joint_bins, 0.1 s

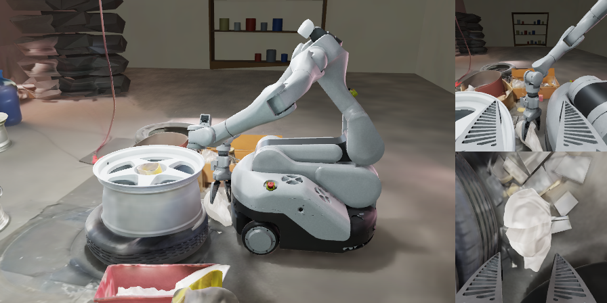R joints -19 -29 -68 -67 144 -6 -53, 417 -79 112, 1 23 -97, -76 -63 -16, 99. L joints -2 77 84 -91 -59 -23 -64, 421 116 513, 0 -94 -34, -100 0 0, 118. Camera 109 1775 1073, 14 -93 -34, -99 -15 0

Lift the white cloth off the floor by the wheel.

131 131 122 136 131 128 133 214 128 128 128 128 128 128 128 254
